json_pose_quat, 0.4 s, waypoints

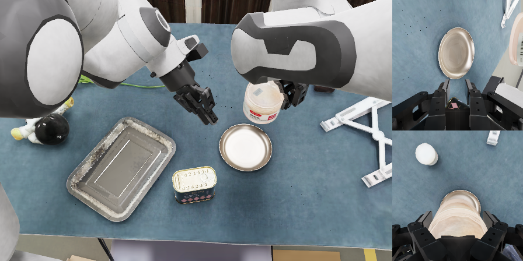R 464 -113 193, 1 0 -100, -68 -73 0, 78. L 437 24 106, -37 -60 -70, -36 -61 71, 24. Camera 3 -3 811, 49 6 -87, 12 -99 0
{"right": {"position": [0.464, -0.113, 0.193], "rotation": [0.001, 0.930, -0.367, 0.003], "gripper": 0.078}, "left": {"position": [0.437, 0.024, 0.106], "rotation": [0.369, 0.890, -0.246, -0.106], "gripper": 0.024}}

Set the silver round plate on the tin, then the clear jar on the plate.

{"right": {"rotation": [0.002, 0.930, -0.367, 0.000], "gripper": 0.038}, "left": {"position": [0.462, 0.003, 0.071], "rotation": [0.413, 0.876, -0.226, -0.105]}}
